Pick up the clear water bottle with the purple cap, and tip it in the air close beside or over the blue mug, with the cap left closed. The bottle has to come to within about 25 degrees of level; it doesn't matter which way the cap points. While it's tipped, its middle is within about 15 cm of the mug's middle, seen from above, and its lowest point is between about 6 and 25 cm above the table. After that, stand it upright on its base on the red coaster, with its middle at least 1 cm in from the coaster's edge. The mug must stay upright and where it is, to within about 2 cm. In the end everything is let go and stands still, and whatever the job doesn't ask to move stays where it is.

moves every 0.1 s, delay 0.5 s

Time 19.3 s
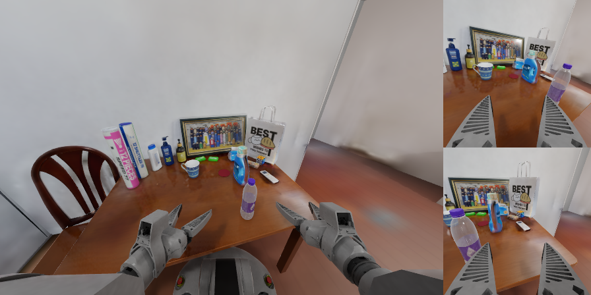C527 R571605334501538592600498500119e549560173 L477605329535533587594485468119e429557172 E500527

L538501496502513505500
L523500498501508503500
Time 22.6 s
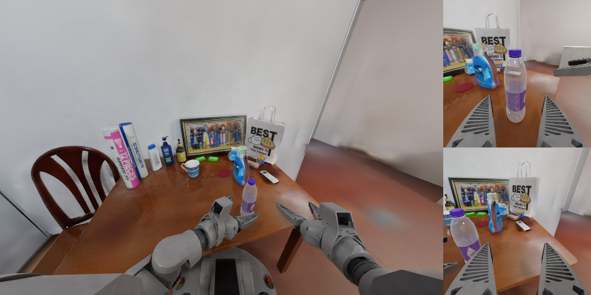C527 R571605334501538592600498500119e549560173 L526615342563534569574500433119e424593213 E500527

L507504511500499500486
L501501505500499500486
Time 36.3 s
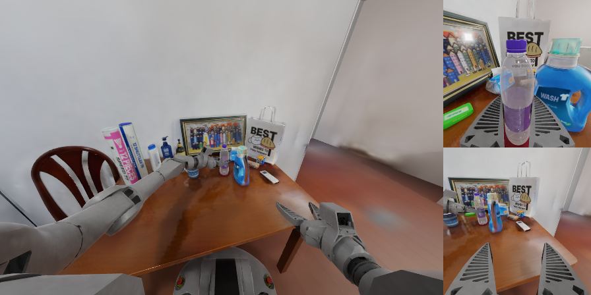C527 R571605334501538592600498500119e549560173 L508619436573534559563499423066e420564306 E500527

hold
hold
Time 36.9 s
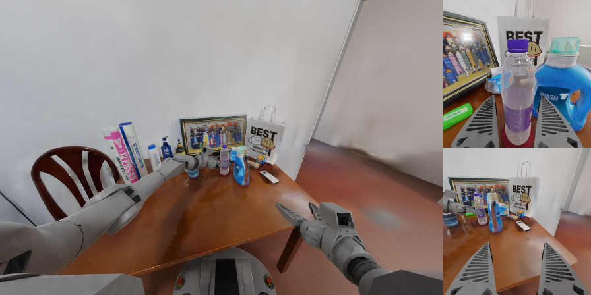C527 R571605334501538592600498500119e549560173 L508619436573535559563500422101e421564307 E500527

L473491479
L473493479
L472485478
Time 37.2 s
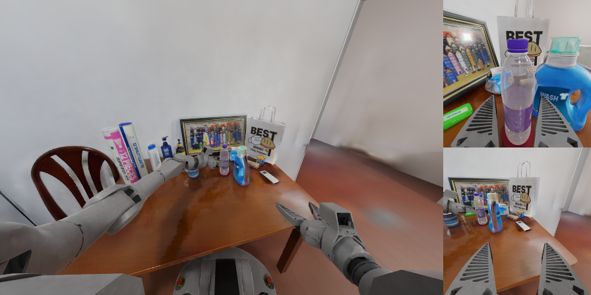C527 R571605334501538592600498500119e549560173 L508619436573534559563500422101e420564306 E500527

L470473476
L473467479499500500519
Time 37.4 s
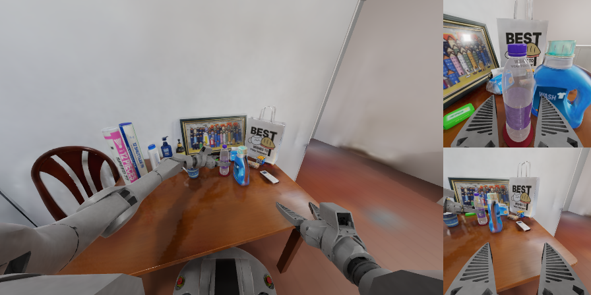C527 R571605334501538592600498500119e549560173 L505616433573534559562500422101e415565303 E500527

L479468482499500500519
L490482490499500500511
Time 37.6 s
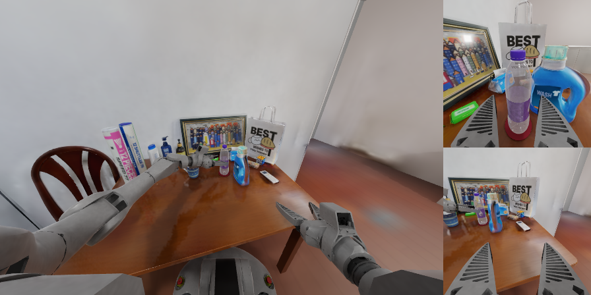C527 R571605334501538592600498500119e549560173 L501614430573534559562500422101e411565300 E500527

L497497495
L500503498
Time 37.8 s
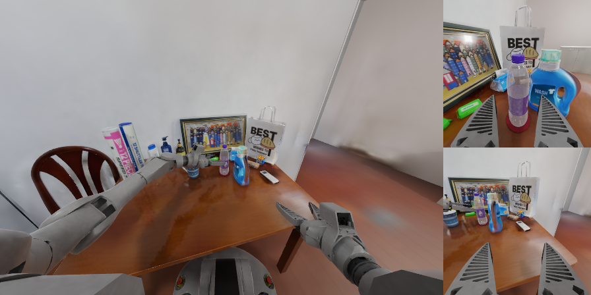C527 R571605334501538592600498500119e549560173 L495609426573534559563500422101e405565295 E500527

L500502498
L500502499
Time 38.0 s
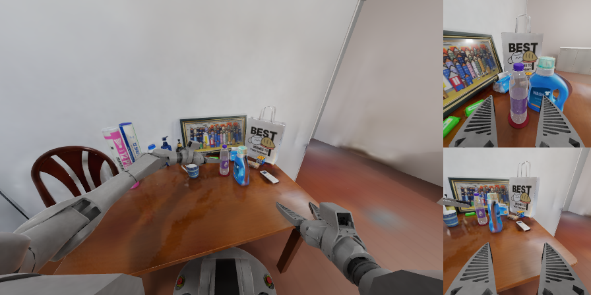C527 R571605334501538592600498500119e549560173 L491602422573534559563500422113e400563291 E500527

hold
hold
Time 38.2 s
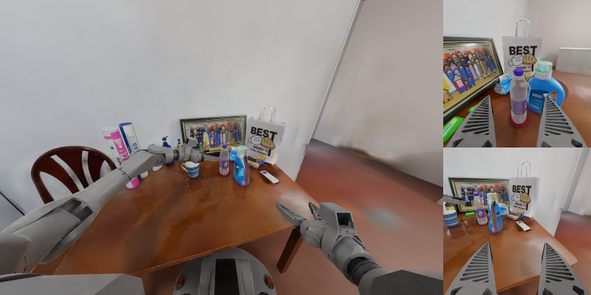C527 R571605334501538592600498500119e549560173 L489598421573534559563500422119e398562289 E500527

hold
hold
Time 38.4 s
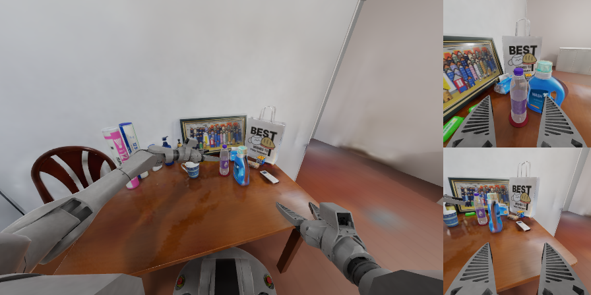C527 R571605334501538592600498500119e549560173 L489598421573534559563500422119e398562289 E500527

hold
hold
hold
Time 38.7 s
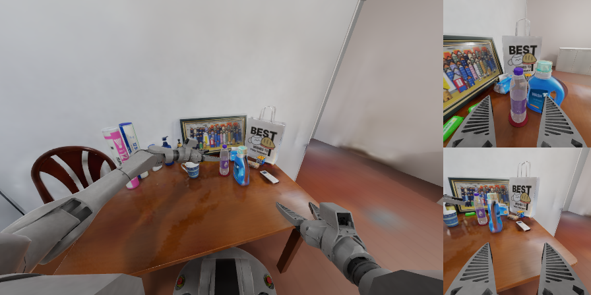C527 R571605334501538592600498500119e549560173 L489599421573534559563500422119e398562289 E500527

hold
hold
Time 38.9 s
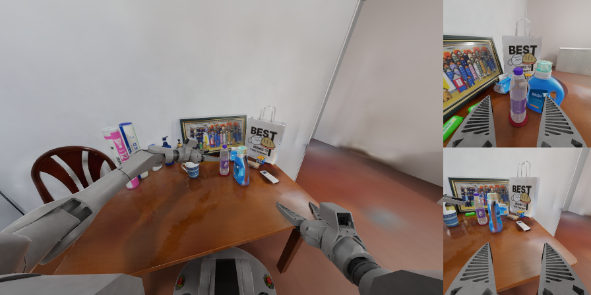C527 R571605334501538592600498500119e549560173 L489599421573534559563500422119e398562289 E500527

hold
hold
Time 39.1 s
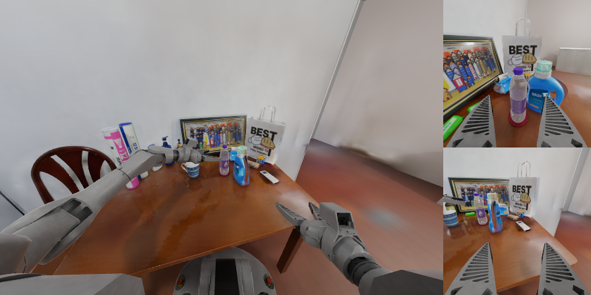C527 R571605334501538592600498500119e549560173 L489599421573534559563499422119e398562289 E500527

hold
hold
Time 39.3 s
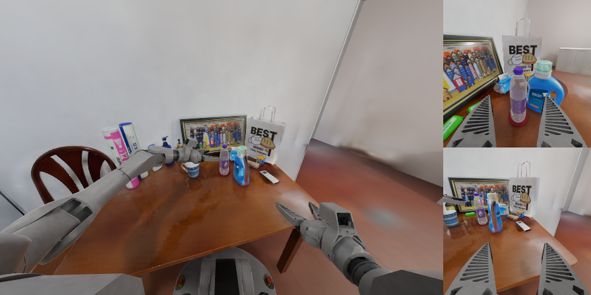C527 R571605334501538592600498500119e549560173 L489599421573534559563499422119e398562289 E500527

hold
hold
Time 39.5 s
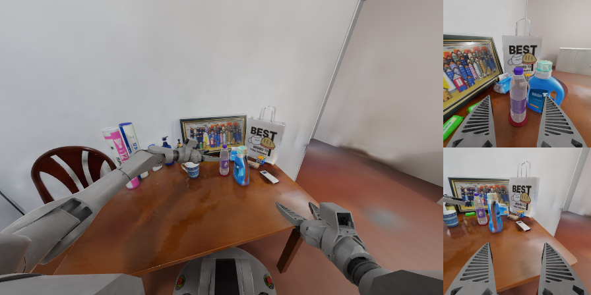C527 R571605334501538592600498500119e549560173 L489599421573534559563499422119e398562289 E500527

done
